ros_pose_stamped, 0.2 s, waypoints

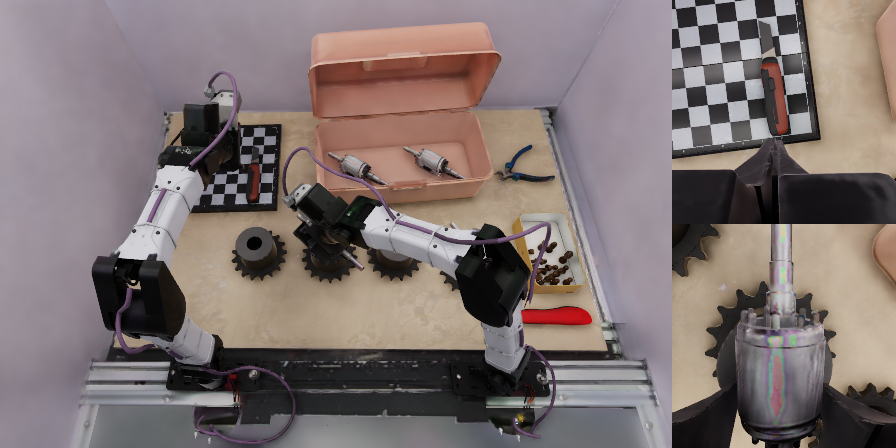R 276 56 90, 38 30 -87, 75 -65 10, 59. L 436 269 205, 74 -6 -67, -8 -100 0, 0. Camera -145 12 977, 47 3 -88, 2 -100 -3
right_pose: {position: {x: 0.2761, y: 0.0555, z: 0.0903}, orientation: {x: -0.876, y: -0.411, z: -0.244, w: 0.058}}
right_gripper: {position: 0.0587}
left_pose: {position: {x: 0.4358, y: 0.2692, z: 0.2055}, orientation: {x: 0.914, y: -0.037, z: 0.404, w: 0.018}}
left_gripper: {position: 0.0000}

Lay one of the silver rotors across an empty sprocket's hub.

right_pose: {position: {x: 0.2801, y: 0.0596, z: 0.0923}, orientation: {x: -0.874, y: -0.408, z: -0.256, w: 0.062}}
right_gripper: {position: 0.0576}
left_pose: {position: {x: 0.4357, y: 0.2690, z: 0.2060}, orientation: {x: 0.915, y: -0.038, z: 0.402, w: 0.019}}
